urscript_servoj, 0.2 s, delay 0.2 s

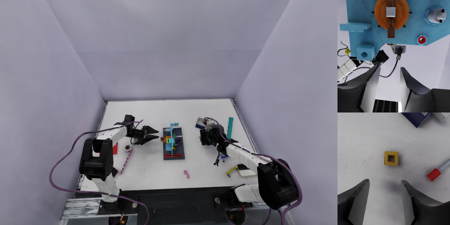R joints 15 84 41 -3 1 2, 345 -214 72, 69 17 -71, 23 -97 -1, 47. L joints -7 108 68 -38 60 -105, 343 104 147, 1 -87 -50, 100 1 -1, 32. Camera -55 41 878, 62 -2 -79, -4 -100 0
servoj([0.2585, 1.4582, 0.7092, -0.0466, 0.0169, 0.0269]) # right
rq_move(129) # right
servoj([-0.1171, 1.8795, 1.1888, -0.6701, 1.0468, -1.8347]) # left
rq_move(169) # left

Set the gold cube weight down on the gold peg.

servoj([0.2653, 1.4768, 0.6955, -0.0155, 0.0467, 0.0444]) # right
rq_move(168) # left
